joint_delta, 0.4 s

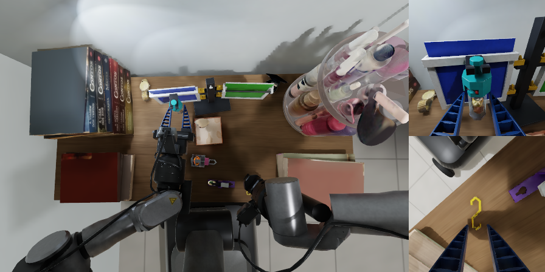R joints -60 -59 99 -124 136 -63 46, 198 -180 19, 0 0 -100, 65 76 0, 30. L joints -24 25 -70 -85 -71 60 -23, 453 65 107, 99 -12 -11, -12 -99 1, 38. Camera 319 -39 700, 7 4 -100, -5 -100 -5

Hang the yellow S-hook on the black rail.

R527505482512507493485495
